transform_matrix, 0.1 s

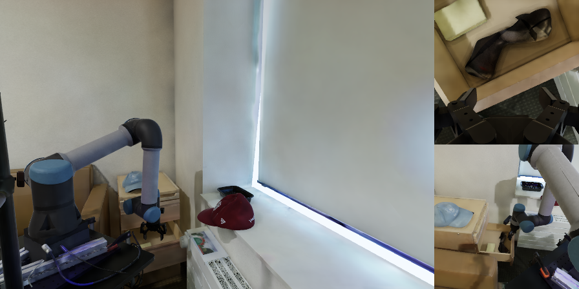R 492 19 -180, 4 4 -100, 45 -89 -2, 85. Camera -388 -829 530, 88 45 -13, 45 -89 2
matrix: 0.891 0.452 0.043 0.492 0.450 -0.892 0.043 0.019 0.058 -0.019 -0.998 -0.180; gripper: 0.085

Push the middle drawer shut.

matrix: 0.705 0.706 0.066 0.466 0.701 -0.708 0.082 -0.006 0.104 -0.011 -0.994 -0.176
